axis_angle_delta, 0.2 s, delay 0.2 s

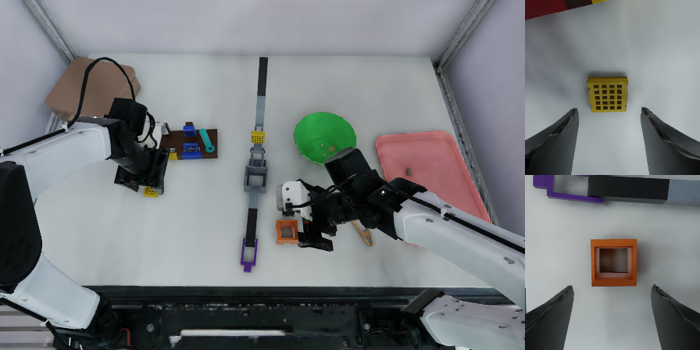R 197 -87 73, -1 70 -71, 100 2 0, 67. L 311 270 27, 19 -3 -98, -13 -99 0, 58. Camera 1 4 715, 44 -2 -90, 0 -100 2

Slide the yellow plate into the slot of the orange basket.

right position: 0.0 0.0 0.0; gripper: 6.8
left position: -0.3 -0.1 -1.1; rotation: 0.07 -0.07 0.99 0.4; gripper: 5.8
